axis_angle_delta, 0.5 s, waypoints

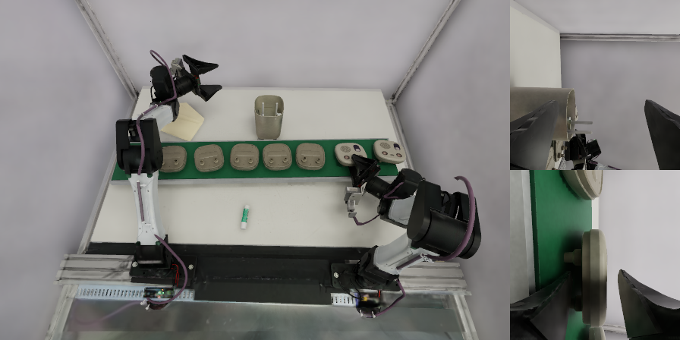R 349 -289 93, 68 71 -18, 22 4 97, 44. L 616 197 211, 69 -73 -1, 3 0 100, 88. Camera -124 11 844, 50 3 -87, 5 -100 -1

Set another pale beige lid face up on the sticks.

right position: 0.7 -0.3 0.0; rotation: 0.16 0.42 -0.90 1.3; gripper: 4.5
left position: 0.0 0.0 0.0; rotation: 0.28 -0.93 -0.24 0.1; gripper: 8.8
